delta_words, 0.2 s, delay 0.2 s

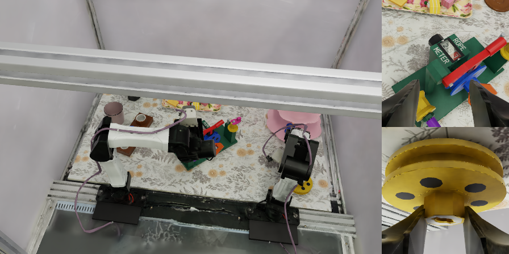R 454 1224 688, 20 97 -16, 60 1 80, 32. L 2 980 771, 9 24 97, 99 -14 -6, 44. Camera 1262, 0 78 62, 100 0 0

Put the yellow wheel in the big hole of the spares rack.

R left 49 up 88 away 27 tipaway 10 cw 4 tipleft 5 close 32 L right 0 tipaway 0 close 1
